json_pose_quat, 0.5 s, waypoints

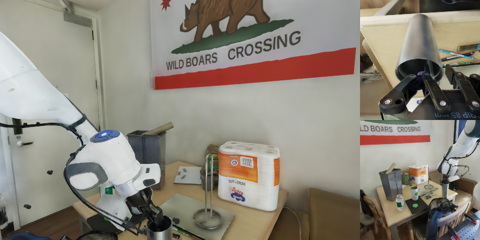R 568 -196 176, 42 -2 -91, 5 100 0, 35. Camera 218 -619 569, 75 65 -11, 66 -75 -2
{"arm": {"position": [0.568, -0.196, 0.176], "rotation": [0.217, 0.027, 0.976, -0.004], "gripper": 0.035}}

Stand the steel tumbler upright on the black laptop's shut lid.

{"arm": {"position": [0.566, -0.195, 0.177], "rotation": [0.216, 0.026, 0.976, -0.004], "gripper": 0.032}}
